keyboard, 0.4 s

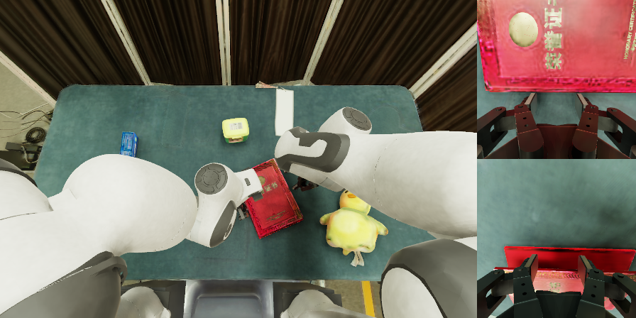R 176 787 255, -23 97 -9, 38 0 -93, 50. L 8 829 186, 19 98 7, 38 -1 -93, 50. Camera 851, 0 93 38, 100 0 0

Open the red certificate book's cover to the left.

L> x1
